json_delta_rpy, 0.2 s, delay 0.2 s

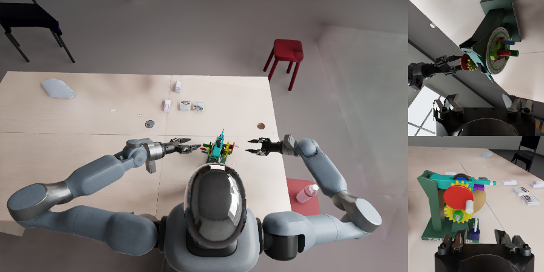R 494 -210 149, 29 82 -49, 95 -29 7, 49. L 429 68 290, 46 -78 -42, 64 62 -46, 80. Camera -116 27 1247, 52 0 -85, 2 -100 1

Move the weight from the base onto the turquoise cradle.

{"right": {"position": {"x": 4.6, "y": 12.2, "z": -24.3}, "rotation": {"roll": 0.1, "pitch": 1.0, "yaw": -0.2}, "grip": 0.47}}
